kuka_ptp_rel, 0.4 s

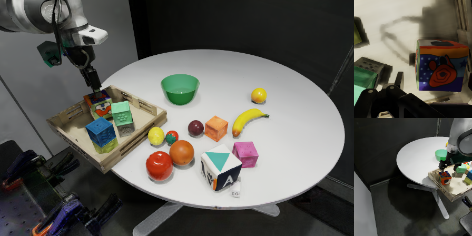R joints 24 14 -6 -141 0 154 35, 459 152 117, 0 -1 -100, 27 96 -1, 88. Camera 190 -448 487, 58 50 -65, 63 -77 -3

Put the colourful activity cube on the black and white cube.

PTP_REL {A1 0.13, A2 -0.01, A3 -0.11, A4 0.00, A5 0.04, A6 -0.03, A7 -0.04}
